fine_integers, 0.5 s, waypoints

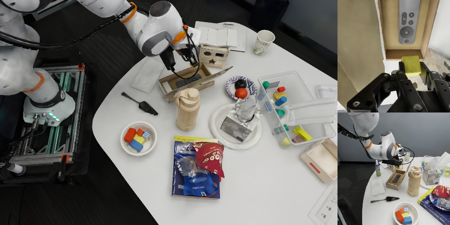R 618 143 159, 41 12 -90, -33 94 -3, 29. Camera 468 -508 918, 3 46 -88, 100 -6 0
61813,14262,15858,-4641,26638,656,2922

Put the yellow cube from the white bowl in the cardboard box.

65242,15938,12347,-5084,26121,1224,213
